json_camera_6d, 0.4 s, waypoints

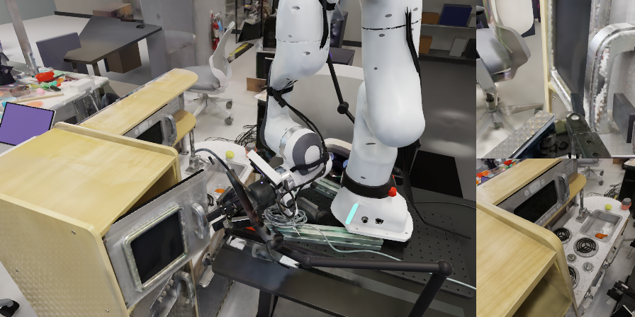R -59 152 753, -86 42 -29, -48 -49 73, 30. Camera 857, 0 -83 -56
{"arm": {"position": [-0.059, 0.152, 0.753], "rotation": [-0.163, -0.763, -0.625, -0.484, -0.490, 0.725], "gripper": 0.030}}

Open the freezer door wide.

{"arm": {"position": [-0.043, 0.142, 0.769], "rotation": [-0.165, -0.750, -0.641, -0.612, -0.432, 0.663], "gripper": 0.020}}
